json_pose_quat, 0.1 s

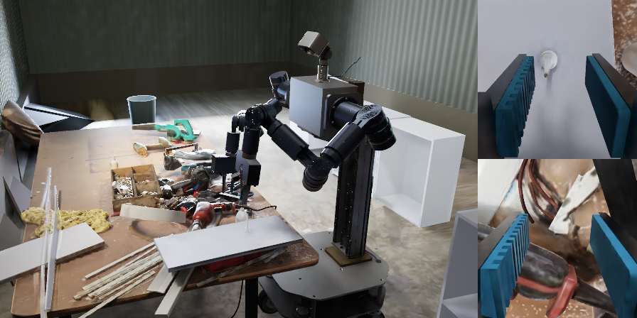R 433 -12 87, 12 3 -99, -99 -6 -13, 31. L 492 343 209, 12 -2 -99, -10 -99 0, 27. Camera 994 1677 881, -32 -88 -34, -94 34 0
{"right": {"position": [0.433, -0.012, 0.087], "rotation": [0.055, -0.729, 0.682, -0.034], "gripper": 0.031}, "left": {"position": [0.492, 0.343, 0.209], "rotation": [0.005, 0.997, -0.051, 0.059], "gripper": 0.027}}

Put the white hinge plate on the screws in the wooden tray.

{"right": {"position": [0.436, -0.013, 0.074], "rotation": [0.049, -0.653, 0.756, -0.006]}, "left": {"gripper": 0.025}}
